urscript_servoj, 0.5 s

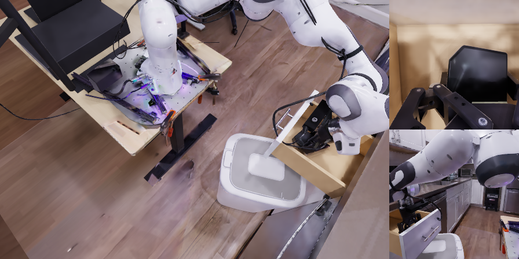R joints 54 70 -60 -82 60 102 -14, 626 154 -162, -24 0 -97, 1 100 0, 79. Camera 516 -398 626, -30 34 -89, 75 66 0
servoj([0.9460, 1.2174, -1.0414, -1.4389, 1.0444, 1.7813, -0.2417])
rq_move(26)

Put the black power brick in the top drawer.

servoj([0.9465, 1.2267, -1.0466, -1.4339, 1.0505, 1.7757, -0.2470])
rq_move(127)
